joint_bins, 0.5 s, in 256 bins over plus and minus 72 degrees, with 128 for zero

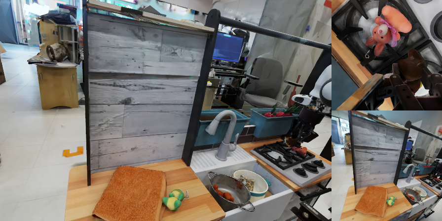R joints -53 70 29 -78 -43 142 -68, 634 -341 198, 9 -1 -100, -87 49 -8, 35. Camera 256 483 525, 84 -38 -37, -36 -92 14

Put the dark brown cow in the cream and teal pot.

135 117 126 99 126 143 167 0
